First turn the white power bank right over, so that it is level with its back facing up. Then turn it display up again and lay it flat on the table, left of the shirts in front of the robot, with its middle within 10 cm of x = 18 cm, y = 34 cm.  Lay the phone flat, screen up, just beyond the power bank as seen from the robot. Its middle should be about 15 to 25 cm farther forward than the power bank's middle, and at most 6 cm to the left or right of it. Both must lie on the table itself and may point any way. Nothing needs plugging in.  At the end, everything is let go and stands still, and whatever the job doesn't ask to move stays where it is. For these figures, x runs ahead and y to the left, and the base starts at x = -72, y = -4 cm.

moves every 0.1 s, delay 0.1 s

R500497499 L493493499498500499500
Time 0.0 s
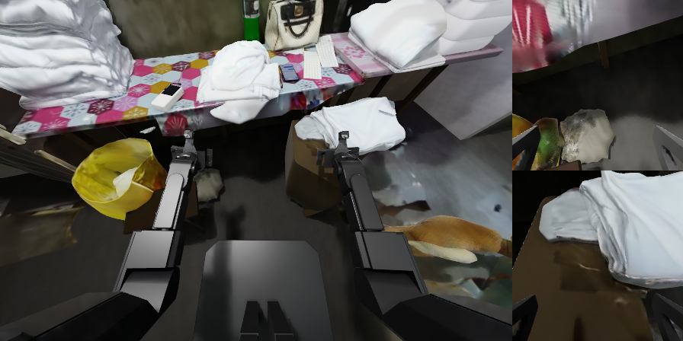C560 R579630350512553584599486495099e581606232 L437630351491554583599517500099e429605234

R500495497 L481486497496499499500
R500490496 L467470497495499499500
R500487495 L452459498494498500500
R500486492 L442449500495498501500
R501485490 L442447500494499499500
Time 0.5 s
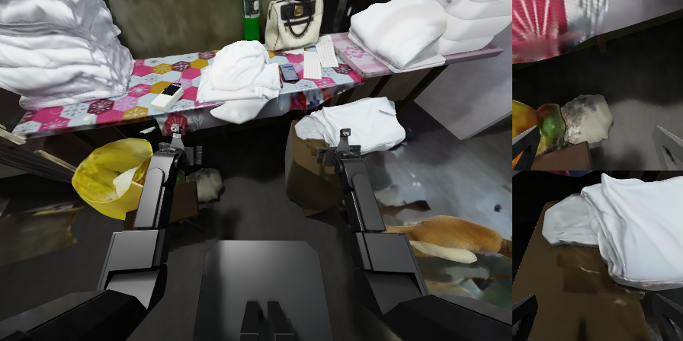C560 R578626350512553584599486495099e581606232 L428623348495566575599512496099e422602235

R502481490 L437452498493499499500
R503478490 L434455497492498499500
R503477489 L432460496491498499500
R503477488 L431465496491498499500
R503479489 L429470494489497499500
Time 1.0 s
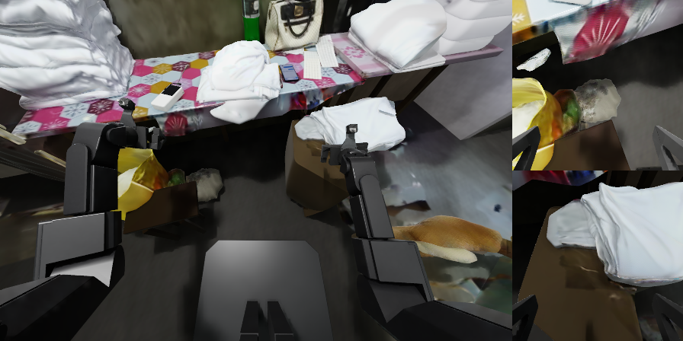C560 R578619346512553584599486495099e581606229 L405605346501577564599506492099e404592240

R502480491 L430471492489497498500
R502483492 L435472494490497498500e456451506
R502485493 L438475494491496498500e458448504
R503489493 L449483492491497501500
R503492494 L463489495493498499500
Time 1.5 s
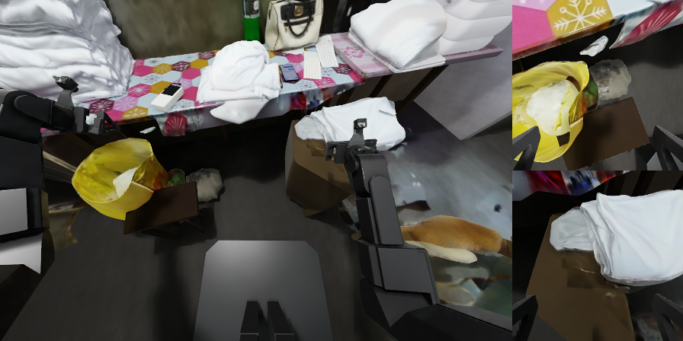C560 R578609342512553584599486495099e583605227 L373589343503587549600501492099e383570244

R502496495 L484498498496499498500e488480502
R502499497 L490500499e492487499
R502501497 L491499496498499502500
R502502497 L495500498
R502502497 L495500499
